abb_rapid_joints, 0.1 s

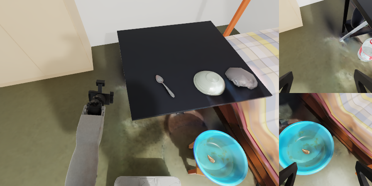R joints 59 9 -32 122 -14 -15 3, 118 -502 757, 65 -46 -61, -47 -87 16, 89. L joints -5 8 0 -98 0 41 1, 605 280 778, 80 5 -60, -3 -99 -12, 89. Torso joints -294. Base. Camera 159 62 1482, 54 0 -84, 0 -100 0
T_ROB_R: MoveAbsJ [58.8,8.7,-32.5,121.8,-13.6,-15.3,2.9], vmax, fine, tool0;
T_ROB_R: g_MoveTo 89.1;
T_ROB_L: MoveAbsJ [-5.0,8.2,0.1,-98.5,0.3,40.7,1.1], vmax, fine, tool0;
T_ROB_L: g_MoveTo 89.2;
Set_torso [-294.2];
Set_base [0.0,0.0,0.0];

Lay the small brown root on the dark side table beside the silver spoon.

T_ROB_R: g_MoveTo 88.9;
Set_torso [-308.5];
Set_base [-0.3,0.1,0.0];
